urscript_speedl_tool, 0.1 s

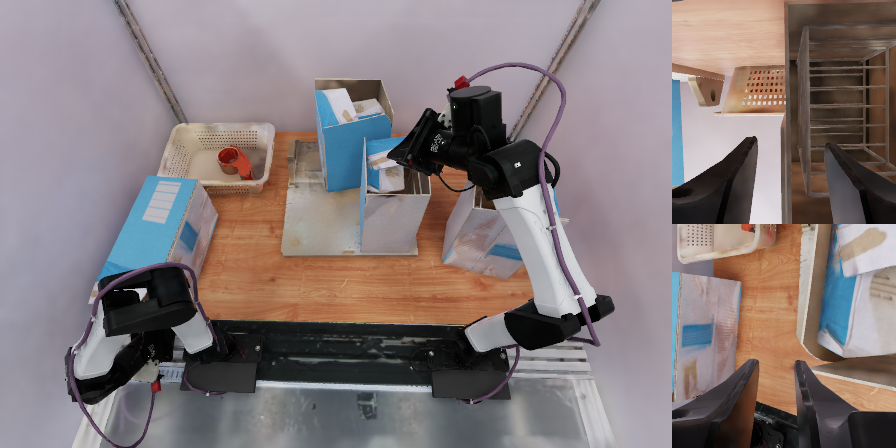R 112 535 474, -47 52 71, 76 65 4, 20. L -433 856 256, 7 72 69, -99 -2 12, 39. Camera 952, -2 86 51, 100 2 0

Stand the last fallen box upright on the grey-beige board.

speedl(in_tool([-0.001, 0.006, 0.003, -0.03, 0.01, 0.03]), a=5) # right
rq_move(195) # right
speedl(in_tool([0.000, 0.000, 0.000, 0.00, 0.00, 0.00]), a=5) # left
rq_move(141) # left
